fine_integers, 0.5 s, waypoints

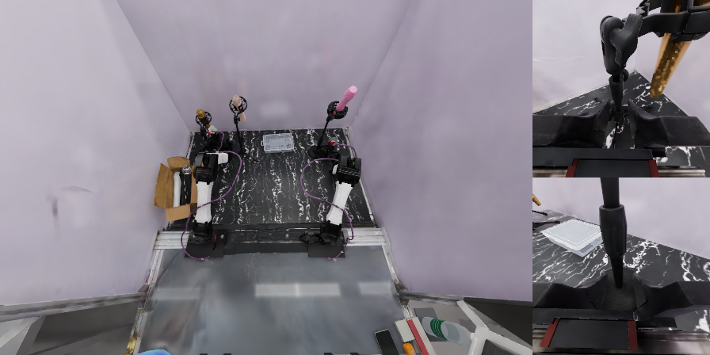R 567 -335 45, 81 58 -1, 58 -81 -2, 53. L 579 388 99, 46 89 -1, 89 -46 -1, 37. Camera -197 -22 977, 50 2 -87, 1 -100 -2
56738,-33474,4521,-18757,-5859,-18439,5312,57901,38845,9909,-15613,-9330,-15387,3713

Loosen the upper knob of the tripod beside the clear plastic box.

56739,-33380,4321,-18728,-5884,-18382,5408,58007,38919,9903,-15609,-9345,-15397,0
